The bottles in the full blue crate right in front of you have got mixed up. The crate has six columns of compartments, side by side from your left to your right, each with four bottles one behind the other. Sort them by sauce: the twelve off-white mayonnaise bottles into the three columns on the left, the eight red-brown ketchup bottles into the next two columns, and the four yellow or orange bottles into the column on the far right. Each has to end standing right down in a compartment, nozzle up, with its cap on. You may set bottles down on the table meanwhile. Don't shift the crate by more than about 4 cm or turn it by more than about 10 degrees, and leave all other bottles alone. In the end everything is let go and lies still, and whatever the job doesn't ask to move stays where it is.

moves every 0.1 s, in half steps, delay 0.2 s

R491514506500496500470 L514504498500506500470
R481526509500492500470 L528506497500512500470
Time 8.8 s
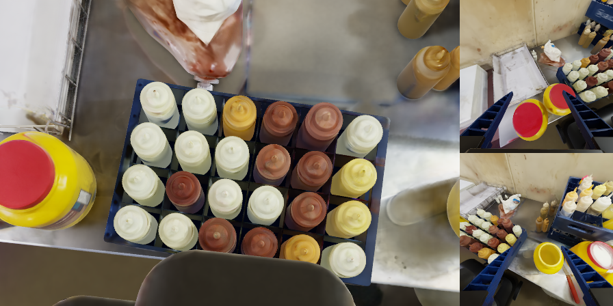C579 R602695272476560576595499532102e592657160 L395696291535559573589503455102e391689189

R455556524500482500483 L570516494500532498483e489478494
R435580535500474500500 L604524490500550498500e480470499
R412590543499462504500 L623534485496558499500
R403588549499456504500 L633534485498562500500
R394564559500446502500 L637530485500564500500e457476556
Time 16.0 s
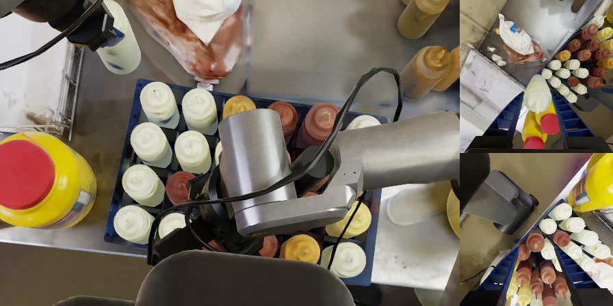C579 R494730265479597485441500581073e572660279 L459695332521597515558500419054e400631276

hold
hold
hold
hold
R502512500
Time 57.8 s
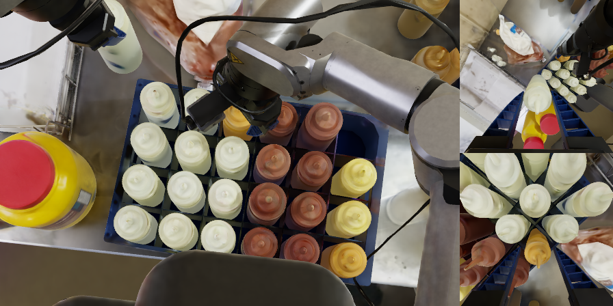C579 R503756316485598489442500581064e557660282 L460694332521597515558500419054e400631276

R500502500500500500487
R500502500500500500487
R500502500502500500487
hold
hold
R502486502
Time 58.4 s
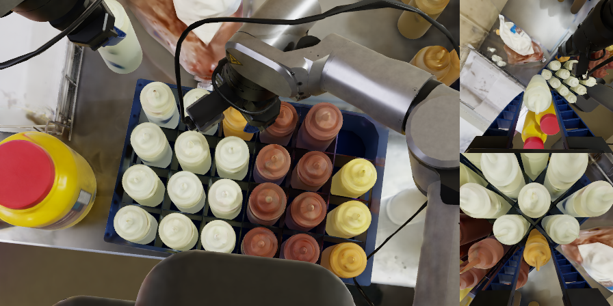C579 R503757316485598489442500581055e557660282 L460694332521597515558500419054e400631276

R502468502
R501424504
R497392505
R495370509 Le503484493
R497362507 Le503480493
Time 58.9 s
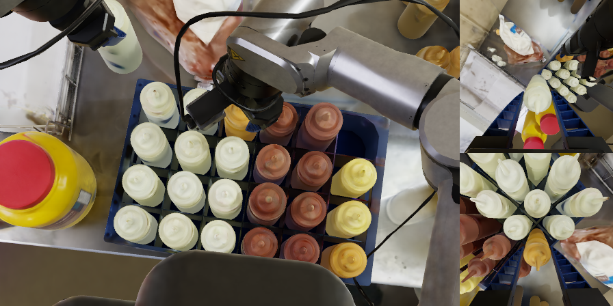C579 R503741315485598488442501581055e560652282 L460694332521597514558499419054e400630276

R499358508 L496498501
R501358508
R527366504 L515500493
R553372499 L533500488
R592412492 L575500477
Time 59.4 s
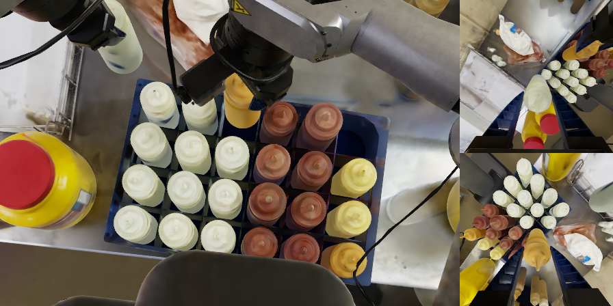C579 R506711315485598488441501581055e566637279 L460694332521597515559499419054e402628276

R615448486e591456452 L606500466
R631480482e596470445 L626504456
R633492483 L631508458
R627498481 L623544459
R622498479 L611578463
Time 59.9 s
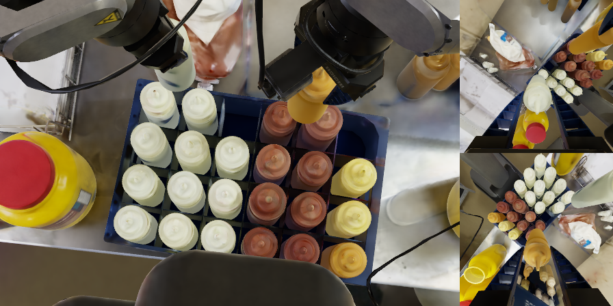C579 R534698312485598489441500581055e583628269 L487695323522597515559499420054e414628282

R593500484 L570608472
R565504489 L539618481
R532538495 L509606492e520560523
R512570500e506506497 L499588492e507558517
R503594495e501514506 L495558497
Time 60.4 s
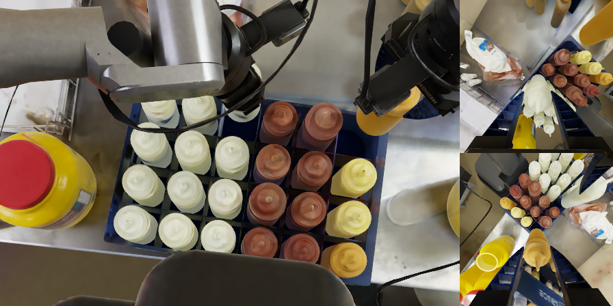C579 R555701309485598490442499581055e596629260 L505719318522596515558500419054e429634289

R504602497 L497538494
R501592496 L496520499
R499576494 L496510499
R500548498 L496504501
R500530498 L496504501
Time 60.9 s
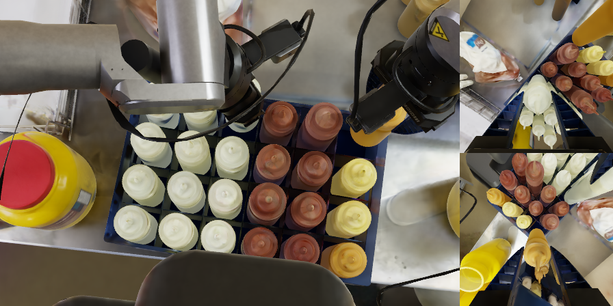C579 R555724308485598490442500581055e597634261 L505727317522596515559499419054e429641291

R500512500 L496504501
L496504501
hold
hold
hold
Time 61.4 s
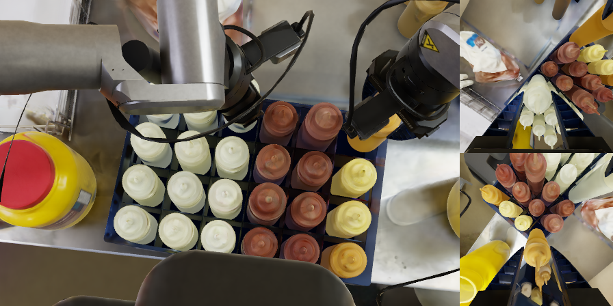C579 R555728308485598489442500581055e597636262 L504727317521597515558499419054e429641291

hold
R498510500 L498510502
R498522500 L497522505
R499534496 L494534503
R499538496 L496540501
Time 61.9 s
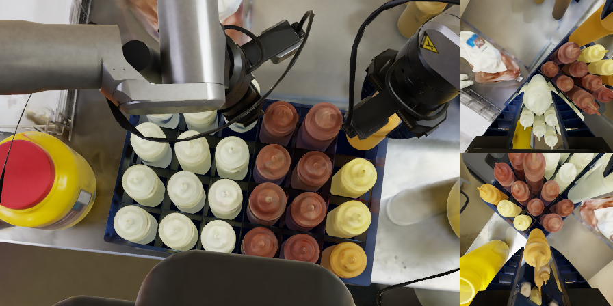C579 R555730308485598490442499581055e597637263 L504729318522597515558500419054e430642292

R500552498 L498554498
R500564498 L498566498
R501576496 L495578497
R501582496 L498582498
R501570494 L497568496e504558501
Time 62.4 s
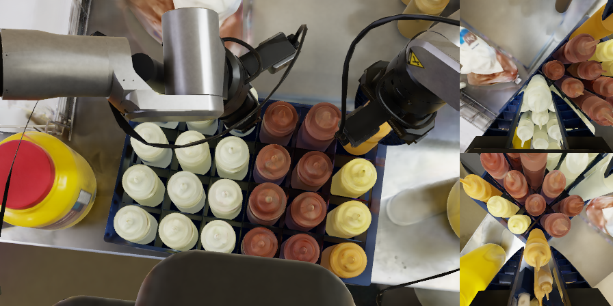C579 R555746309485598490442499581055e596644265 L504745318522596515558500419054e431650293

R499554494e495542507 L497554496e502552500
R500534498e498532502 L500534498
R497520496 L500522498
R498510500498500500518 L498512500500500502519
R498506502500500500518 L500508498500500502519
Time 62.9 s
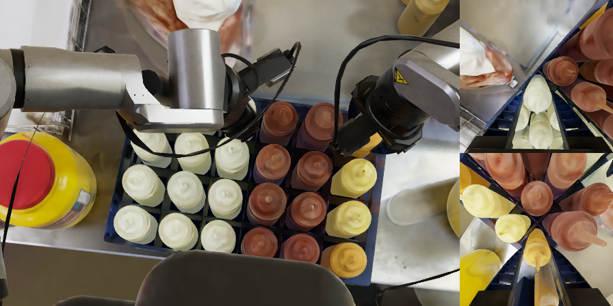C579 R555756308485598489442500581055e594651267 L504755318521597515558500419054e433658293

R498504500500500500513 L500504498500500500513
R499504496 L498504498
R499502496 L496504499
L496504499
L496502499
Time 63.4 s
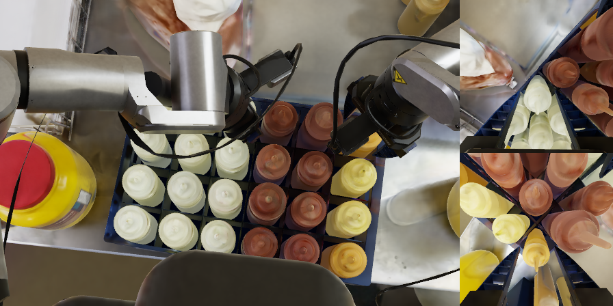C579 R555757308485598489441500581072e594652267 L504756318521597515558500419072e433659293

L496502499
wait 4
R500484500 L500484500
R500466500 L500470500
R509422505500500502500 L498428502
R517388503 L490398504
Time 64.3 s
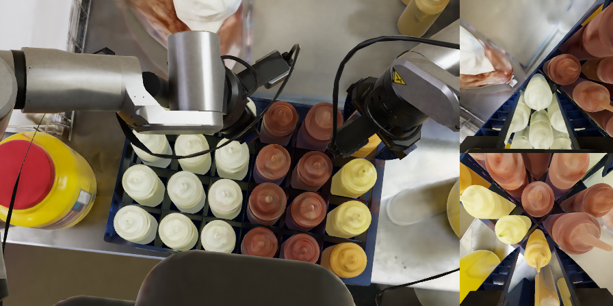C579 R555752307485598488441501581072e596648264 L503752317520597514558500419072e429655292

R547368504499502506500 L461374511
R571364500497500509500e540456449 L433370509e415446476
R568396505499502506500e530470460 L401394515e394466463
R541430505499502506500 L387424513
R521466503 L386462511
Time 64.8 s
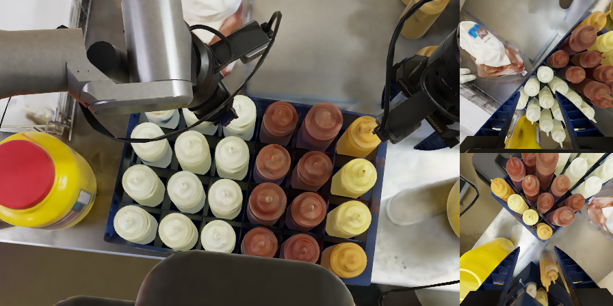C579 R567725306480597485441501581072e601639258 L489726319521597515558500418072e416645288

R507486505 L400486509
L432500503
L458500503
Re496484499 L486498500
Re496484499
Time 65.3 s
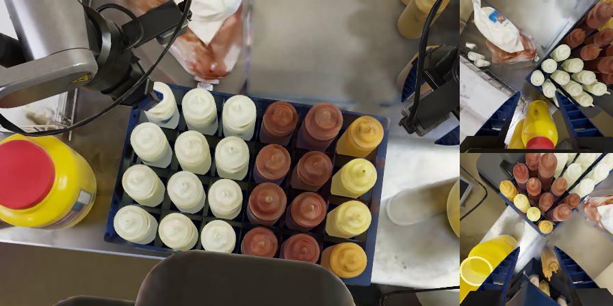C579 R569721306480597484441501581072e603637256 L467721321521597515558500419072e399641278

R505500503 L504498499e498510500
L504498499e498510500
L504500499
hold
hold
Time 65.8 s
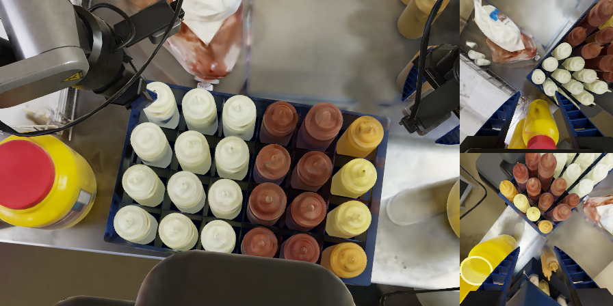C579 R570721306480597485441501581072e602636256 L466721321521597515558500419072e397642278

hold
hold
hold
hold
hold
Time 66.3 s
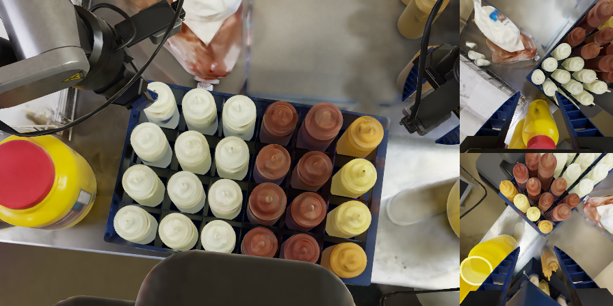C579 R569721306479597485441500581072e602636256 L466721321521597515558500419072e397642278

hold
hold
hold
hold
hold
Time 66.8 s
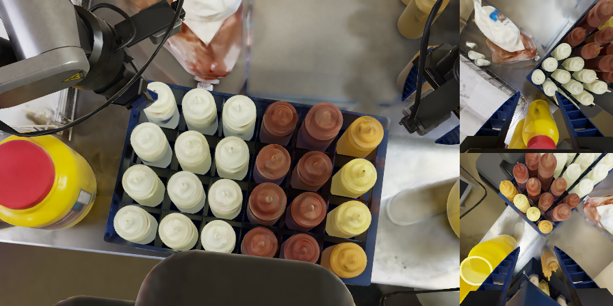C579 R569721306479597485441500581072e602636256 L466721321521597515558500419072e397642278

hold
hold
hold
hold
hold
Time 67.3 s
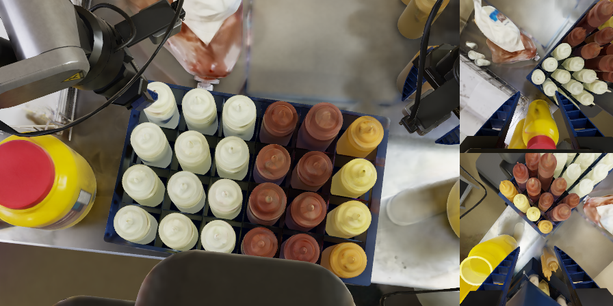C579 R569721306479597485441500581072e602636256 L466721321521597515558500419072e397642278

done
